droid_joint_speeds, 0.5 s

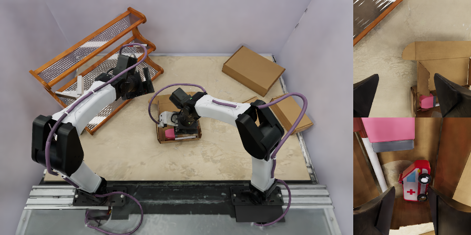R joints 43 114 78 -44 -4 -52, 293 -52 27, 9 18 -98, 99 8 10, 52. L joints -20 95 75 -31 -4 -31, 402 154 152, 62 -15 -77, 11 -95 28, 86. Camera -114 13 861, 48 -1 -88, 0 -100 1

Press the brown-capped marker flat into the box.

[-0.01, -0.15, -0.01, -0.25, -0.12, 0.01, 0.47, 0.00, 0.00, 0.00, 0.00, 0.00, 0.00, 0.01]
